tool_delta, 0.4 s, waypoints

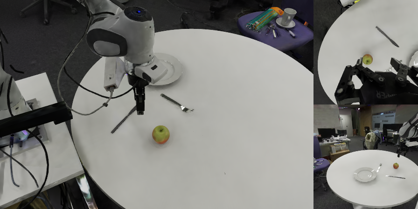R -57 658 614, -3 100 2, -9 -2 100, 87. Camera 852, 0 73 68, 100 0 0

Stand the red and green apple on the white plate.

R423478595502497515500
